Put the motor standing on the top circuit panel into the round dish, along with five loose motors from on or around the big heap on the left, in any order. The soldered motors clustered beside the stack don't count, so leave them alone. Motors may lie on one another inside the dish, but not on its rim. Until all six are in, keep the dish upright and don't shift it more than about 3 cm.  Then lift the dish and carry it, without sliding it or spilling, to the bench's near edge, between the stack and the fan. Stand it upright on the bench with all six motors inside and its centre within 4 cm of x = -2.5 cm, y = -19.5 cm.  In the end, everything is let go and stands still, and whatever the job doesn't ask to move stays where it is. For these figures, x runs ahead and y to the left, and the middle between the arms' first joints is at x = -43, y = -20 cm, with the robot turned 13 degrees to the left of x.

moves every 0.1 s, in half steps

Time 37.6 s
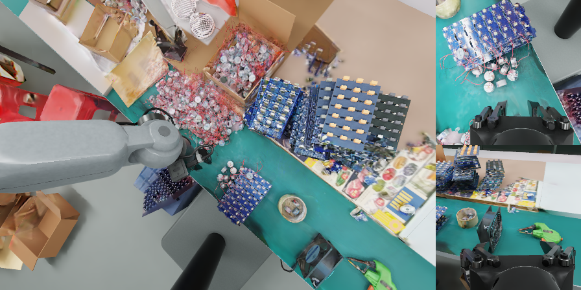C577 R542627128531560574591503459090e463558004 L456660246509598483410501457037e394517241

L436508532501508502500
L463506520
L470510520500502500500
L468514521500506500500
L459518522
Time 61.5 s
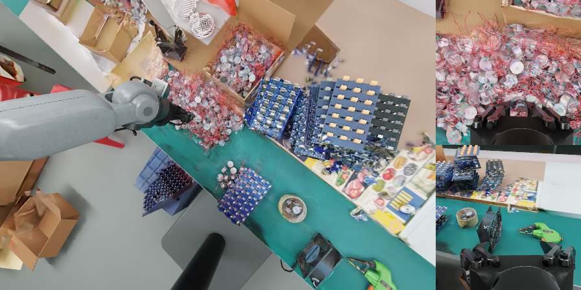C577 R542627128531560574591503459090e463558004 L439666292508598517589501454025e387524242

L501470494
L499444496
L495430496
L500454500
L500486497e502484496
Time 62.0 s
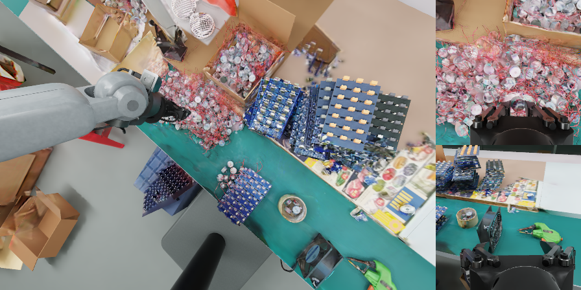C577 R542627128531560574591503459090e463558004 L439654292508598517589501454025e383517240

L495502494e506494498
hold
hold
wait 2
L520498480500506500490
L539496462500510500490
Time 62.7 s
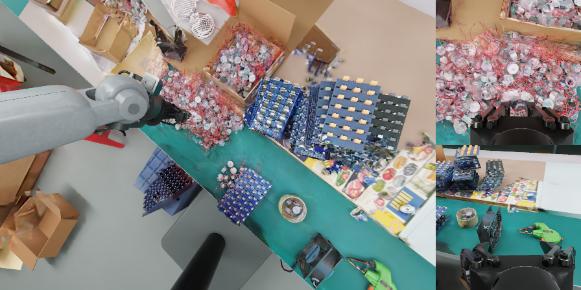C577 R542627128531560574591503459090e463558004 L439655290508598517588501453025e384516240

L552496452500516500490
L553498451500518500490
L553500451500518500490
L552502449500518500490
L551504451500518500490
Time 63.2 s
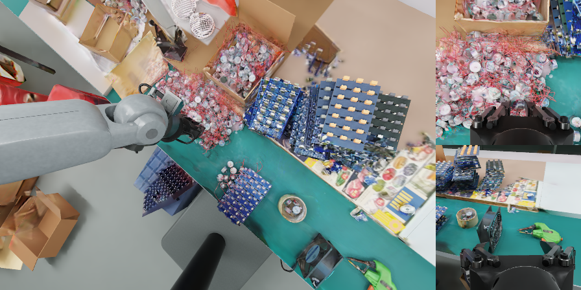C577 R542627128531560574591503459090e463558004 L454654277511598516579501439025e392514240

L549506449500520500490
L549506449500520500490e545490497
L551506448497518500490e548490495
L546506451498518501490
L547506453500518500490
